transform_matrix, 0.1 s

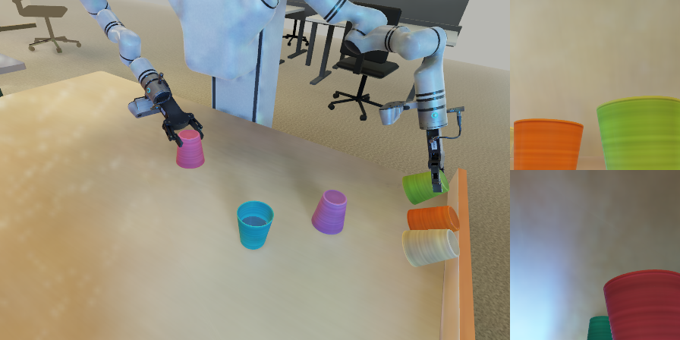R 331 146 117, 25 85 -47, -96 28 0, 59. L 114 737 105, 15 44 -88, -99 11 -11, 59. Camera 852 616 513, -73 -37 -58, -50 86 8
right matrix: -0.125 -0.961 0.246 0.331 -0.449 0.276 0.850 0.146 -0.885 -0.005 -0.466 0.117; gripper: 0.059
left matrix: -0.044 -0.988 0.146 0.114 -0.890 0.105 0.443 0.737 -0.453 -0.111 -0.884 0.105; gripper: 0.059

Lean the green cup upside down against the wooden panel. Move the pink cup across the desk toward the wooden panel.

right matrix: -0.124 -0.964 0.234 0.327 -0.442 0.265 0.857 0.153 -0.888 0.003 -0.459 0.108; gripper: 0.048
left matrix: -0.048 -0.988 0.147 0.119 -0.888 0.109 0.447 0.747 -0.458 -0.109 -0.882 0.101; gripper: 0.049
